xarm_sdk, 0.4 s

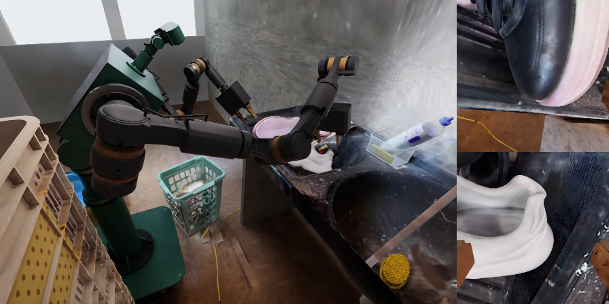R 666 -297 72, 31 -6 -95, 45 -87 20, 59. L 458 -60 97, 52 -44 -73, 17 -78 60, 72. Camera 65 -802 499, 31 76 -57, 93 -38 0
right.set_servo_cartesian([665.9, -296.9, 71.7, 168.0, -13.9, 30.4])
right.set_gripper_position(693)
left.set_servo_cartesian([457.9, -59.9, 96.7, 140.7, -19.5, 27.5])
left.set_gripper_position(847)

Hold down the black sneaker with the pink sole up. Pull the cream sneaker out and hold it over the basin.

right.set_servo_cartesian([673.0, -293.1, 68.4, 167.8, -13.7, 29.3])
right.set_gripper_position(686)
left.set_servo_cartesian([461.1, -72.2, 98.2, 141.1, -19.4, 27.9])
